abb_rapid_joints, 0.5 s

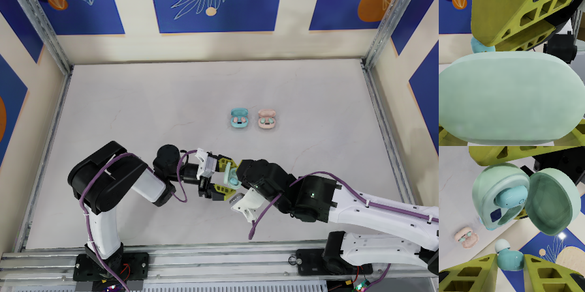R joints 66 60 46 -29 29 -103, 201 -67 194, 70 39 -60, 12 76 64, 20. L joints -38 109 30 79 63 0, 192 -36 138, -19 -98 -1, -98 19 1, 58. Camera -179 -1 959, 51 0 -86, -2 -100 -2
T_ROB_R: MoveAbsJ [66.0,59.6,46.1,-29.3,28.8,-103.3], vmax, fine, tool0;
T_ROB_R: g_MoveTo 19.8;
T_ROB_L: MoveAbsJ [-37.7,109.0,29.9,79.4,63.2,0.0], vmax, fine, tool0;
T_ROB_L: g_MoveTo 57.7;

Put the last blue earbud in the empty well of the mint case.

T_ROB_R: MoveAbsJ [66.2,59.8,46.1,-26.8,28.6,-103.4], vmax, fine, tool0;
T_ROB_R: g_MoveTo 17.2;
T_ROB_L: g_MoveTo 47.2;
